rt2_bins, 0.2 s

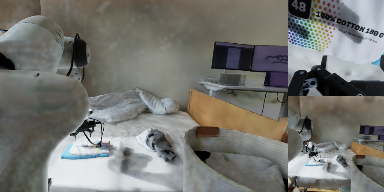R 521 493 76, 18 14 -97, -83 55 -7, 88. Camera -76 -296 562, 86 47 -18, 49 -87 6

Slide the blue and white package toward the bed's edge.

0 131 126 126 135 129 107 1
